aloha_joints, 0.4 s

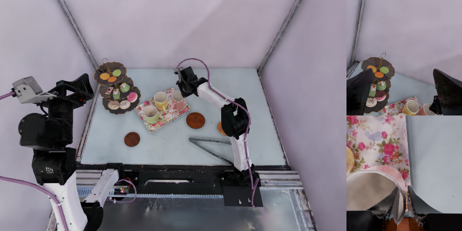R joints 32 124 105 -30 1 0, 475 -26 104, 57 31 -76, 50 -87 1, 8. L joints 1 43 92 -36 -9 -19, 183 330 547, 96 17 23, 8 -93 37, 83. Camera -176 9 951, 51 2 -86, 1 -100 -2
[0.010, 0.746, 1.602, -0.631, -0.163, -0.328, 1.00, 0.554, 2.160, 1.825, -0.530, 0.022, 0.008, 0.09]

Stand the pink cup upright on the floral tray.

[0.010, 0.746, 1.602, -0.631, -0.163, -0.328, 1.00, 0.558, 2.151, 1.863, -0.577, 0.014, 0.018, 0.32]
